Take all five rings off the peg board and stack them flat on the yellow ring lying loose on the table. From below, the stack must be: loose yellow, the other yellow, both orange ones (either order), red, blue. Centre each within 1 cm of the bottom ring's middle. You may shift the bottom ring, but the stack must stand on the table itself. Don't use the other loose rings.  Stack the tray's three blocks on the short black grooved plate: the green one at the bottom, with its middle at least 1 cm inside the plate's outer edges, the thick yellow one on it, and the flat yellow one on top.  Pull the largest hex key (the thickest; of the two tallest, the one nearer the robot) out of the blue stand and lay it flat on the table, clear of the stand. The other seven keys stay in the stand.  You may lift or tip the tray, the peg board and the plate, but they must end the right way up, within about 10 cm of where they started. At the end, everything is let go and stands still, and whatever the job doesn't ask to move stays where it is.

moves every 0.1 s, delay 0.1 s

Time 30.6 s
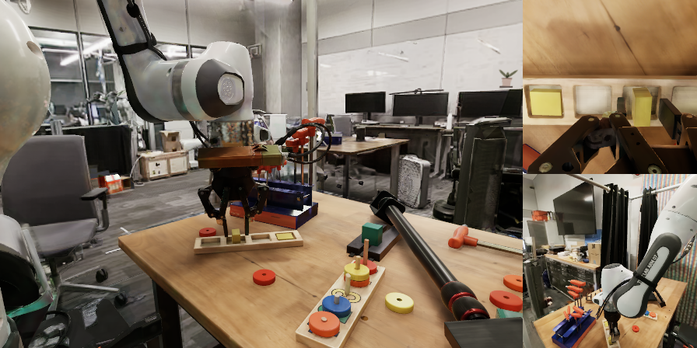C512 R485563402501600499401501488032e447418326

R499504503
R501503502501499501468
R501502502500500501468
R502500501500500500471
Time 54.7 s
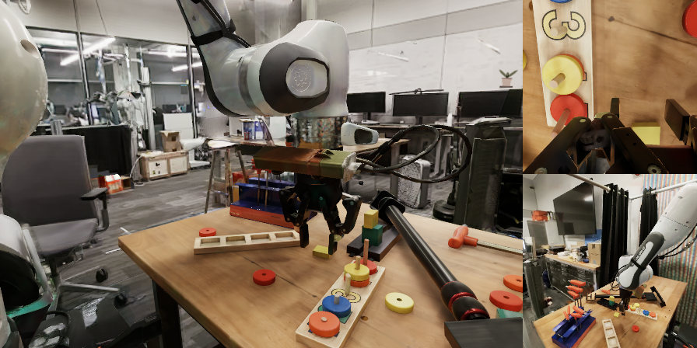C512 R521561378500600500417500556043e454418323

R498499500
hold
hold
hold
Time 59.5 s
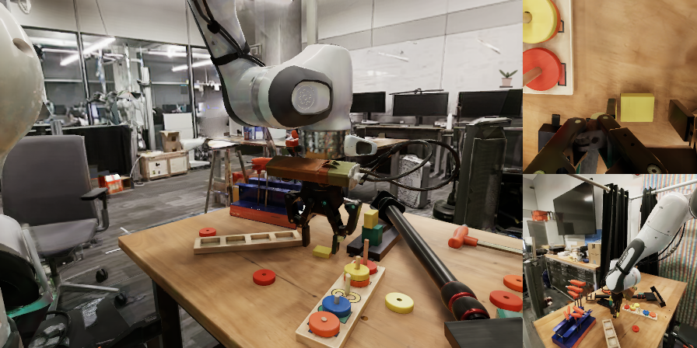C512 R525567390499600500415499553049e457424336

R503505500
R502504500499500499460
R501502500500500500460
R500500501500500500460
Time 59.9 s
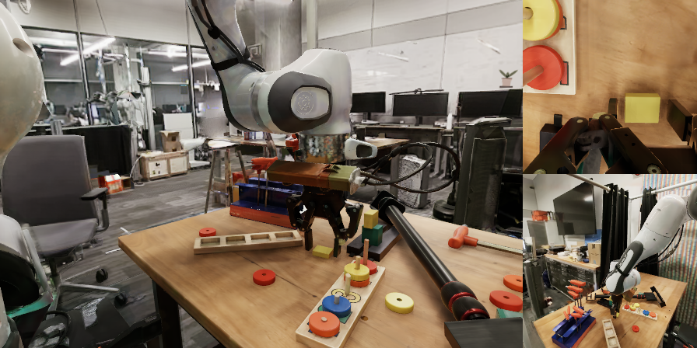C512 R526569390500600500415500553037e457425337

R500499501500500500463
R498494499500500500468
R497489497500500500468
R497483497500500500468
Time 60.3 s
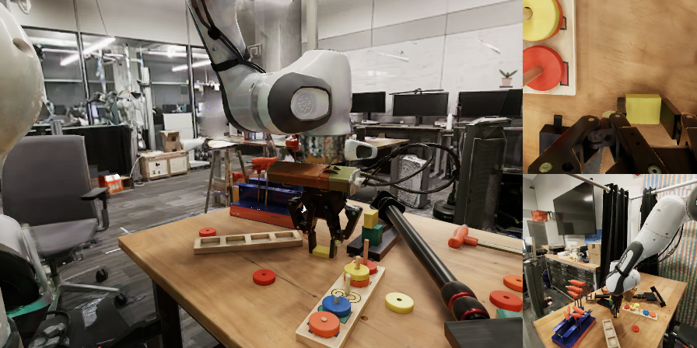C512 R526569390500600500415500553032e457424337

R497477497
R498471497
R498468496
R508454497498504502490
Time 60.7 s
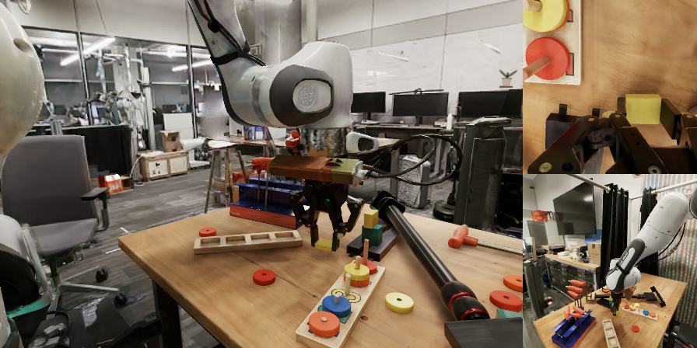C512 R527564391502600502415501552032e456423334

R519441500498507502490
R537433503498509502490
R550429506498511501490
R552452505498510501490
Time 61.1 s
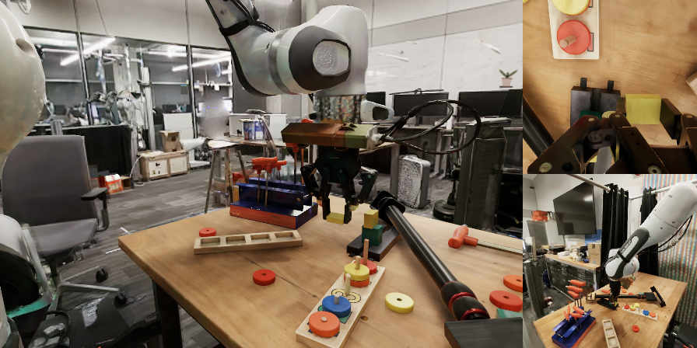C512 R536548393501600503418499557032e456421329

R549476503497509501490
R533501500496506501490
R520518500495504501490
R508519501495502502490
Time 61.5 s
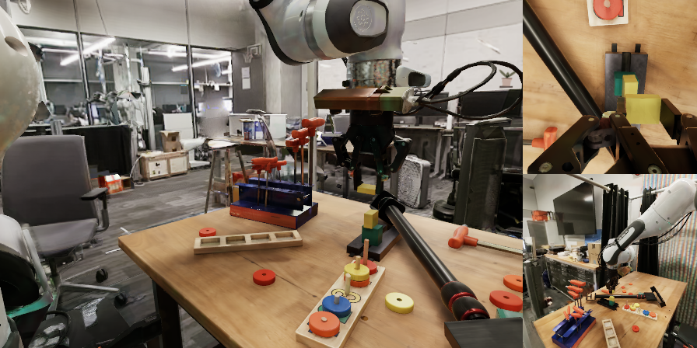C512 R548541393502600503422499563032e459422331

R503512502496501502490
R502504502
R501499501
R500497500
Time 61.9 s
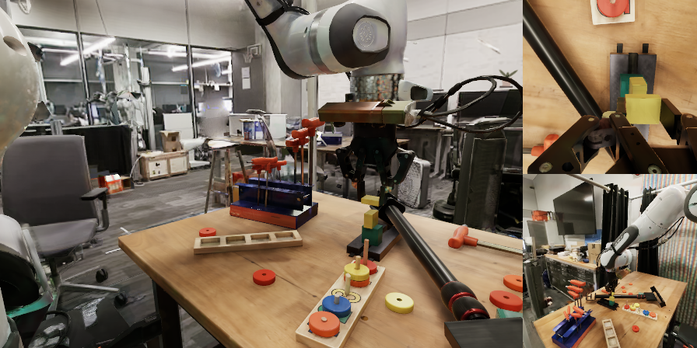C512 R549545394501600500422501563032e460424335

R499497499
R499497498
R500498498
hold
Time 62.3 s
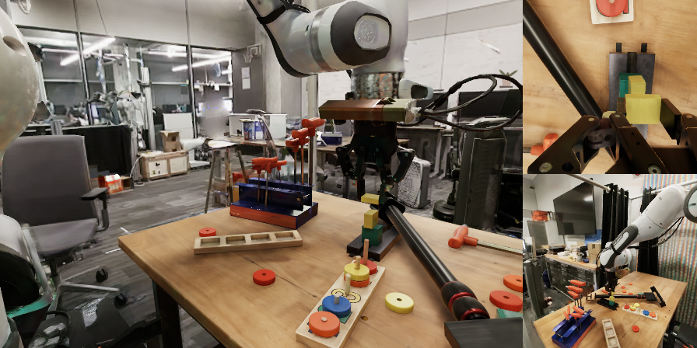C512 R549545394500600500422500563032e460424335

hold
hold
hold
hold
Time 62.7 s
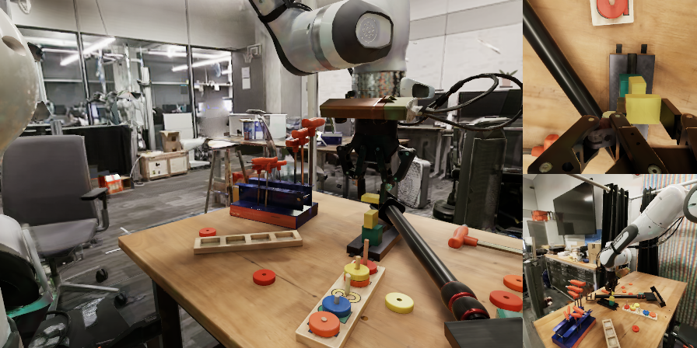C512 R549545394500600500423500563032e460425335

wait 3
R499505500
R498510499
R498512499
R499512499
R500509500
R500506501
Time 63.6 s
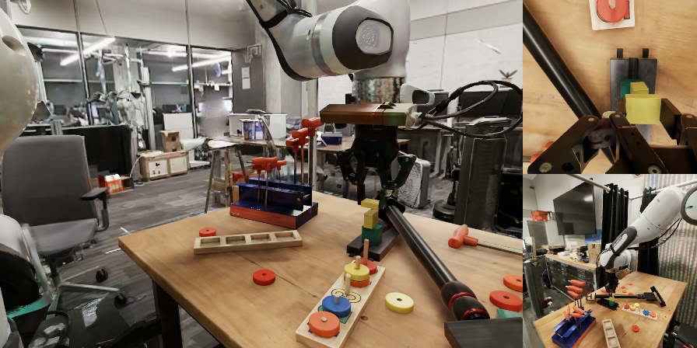C512 R548548393498600498423500564032e461425336

R501504502
R501502502502499498490
R501502503502499498490
R501502502502499498490
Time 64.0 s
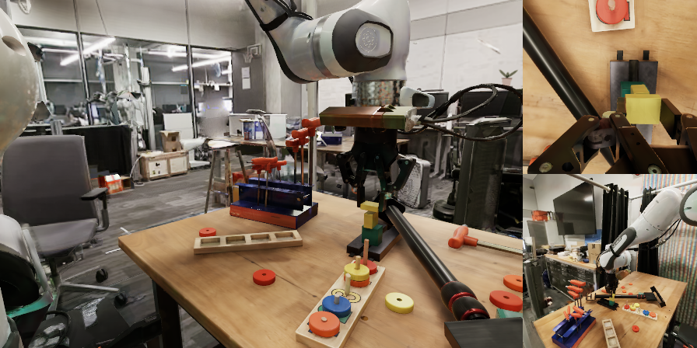C512 R549548393499600498423500564032e461426337

R500503502
R498503501
R498502500501499500514
R498501499501499500514
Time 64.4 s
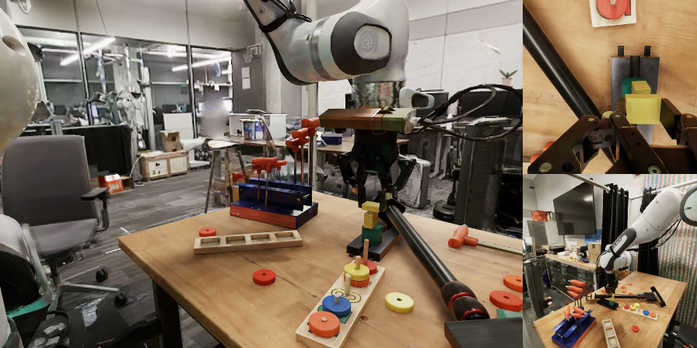C512 R549549393500600499423500564032e461426337

R499500499501499500514
R499499499500499500509
R498494499
R498488498
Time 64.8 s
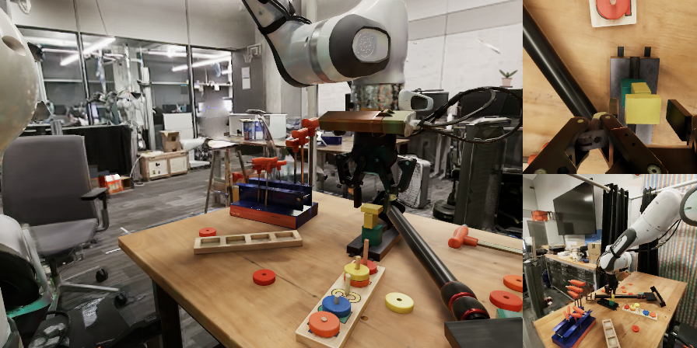C512 R549549393500600500423500563046e461426336

R498481498
R498474498
R494474491499501501500
R491476483
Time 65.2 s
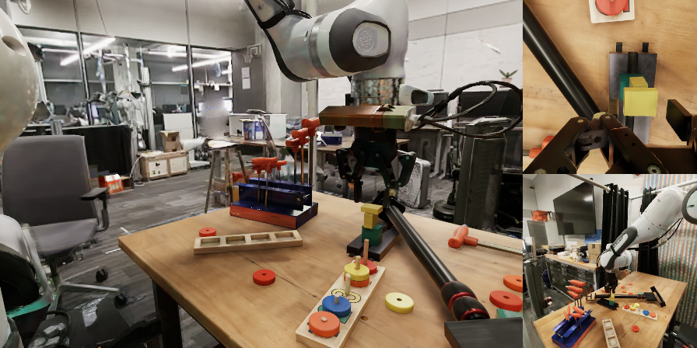C512 R549545394501600502422499563046e460424334

R481487461498506501507
R471498441497510501507
R461507426498513501506
R456511420499514500500
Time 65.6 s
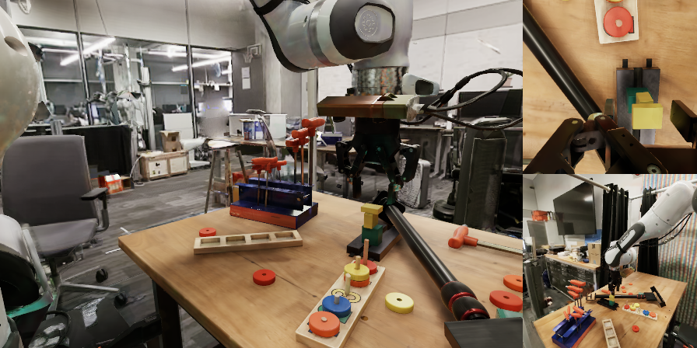C512 R545544382500600500427500568053e458420326

R458514431500512500500
R461515444501509500500
R472515465502506500500
R482515479501504499500
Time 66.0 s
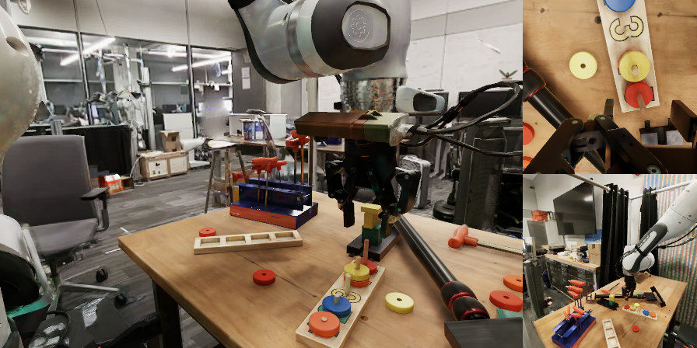C512 R535550364499600500433500574053e455416314

R491509489
R497504494
R500500497
R502498498
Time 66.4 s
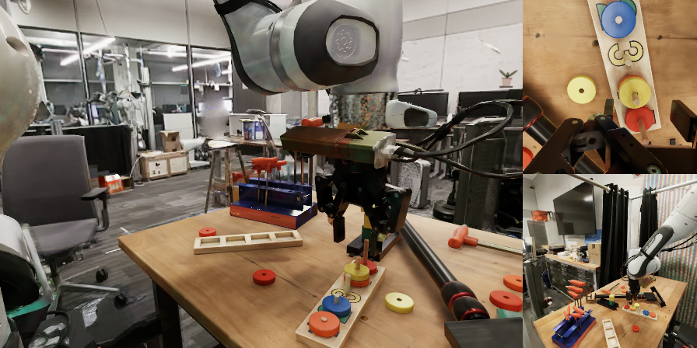C512 R532553362500600501434499575053e454415312

R502497498
R502497498
R501497498
R500498499
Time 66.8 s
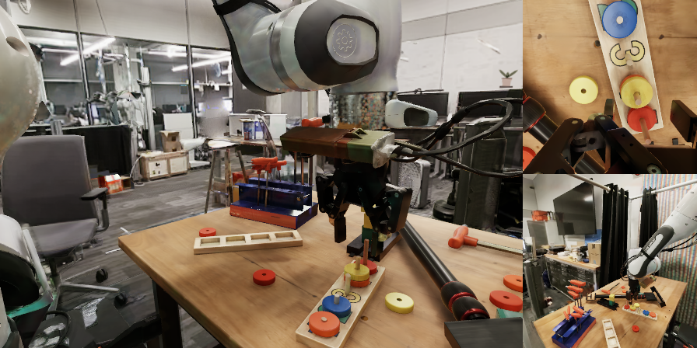C512 R533553361500600500435500576053e454415312

hold
hold
hold
hold
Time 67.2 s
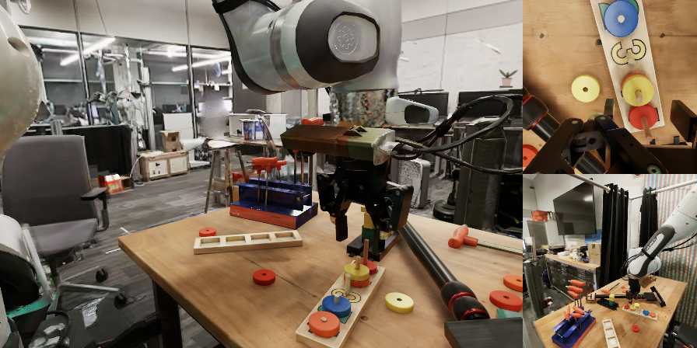C512 R533552361501600500435501576053e454415312

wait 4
R500512500
R499525500
R500530501
R503532501
R505526502
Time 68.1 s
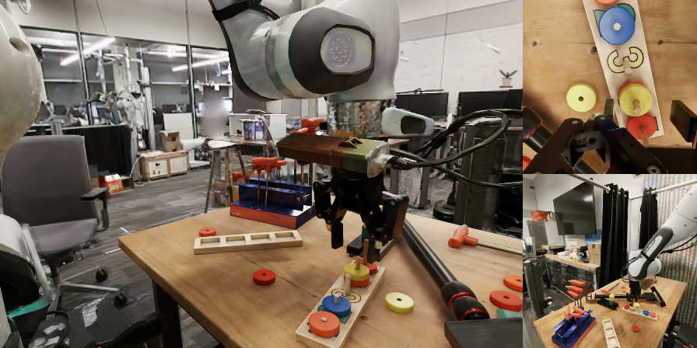C512 R531557361499600501436499577053e455416314

R506518503
R506512503
R507508504
R507506504
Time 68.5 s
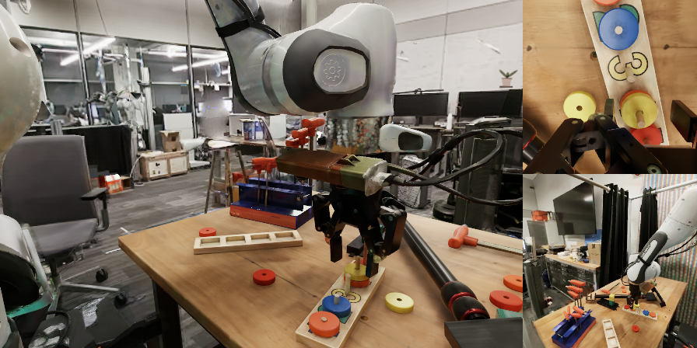C512 R531561360500600499436500577053e456417318

R506506504
R506506503
R505505501
R505503500499500500460
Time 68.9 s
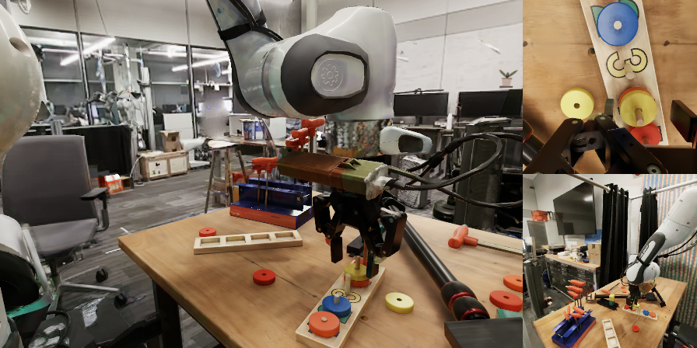C512 R532562361500600500435500576053e456418320

R504501499500500500460
R502500499500500500460
R500499499501500501460
R496494498500500501465
